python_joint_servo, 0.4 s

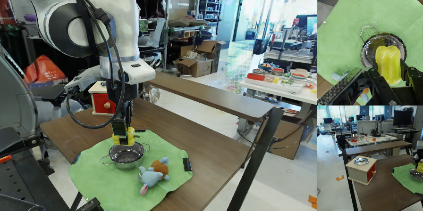R joints 20 34 -13 -127 19 161 37, 532 45 87, 1 0 -100, 70 71 0, 39. Camera 286 -335 387, 63 65 -42, 73 -69 2
arm.servo_j([0.353, 0.598, -0.230, -2.224, 0.324, 2.809, 0.638])
arm.gripper.move(0.039)

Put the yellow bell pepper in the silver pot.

arm.servo_j([0.308, 0.705, -0.182, -2.167, 0.338, 2.860, 0.628])
arm.gripper.move(0.000)
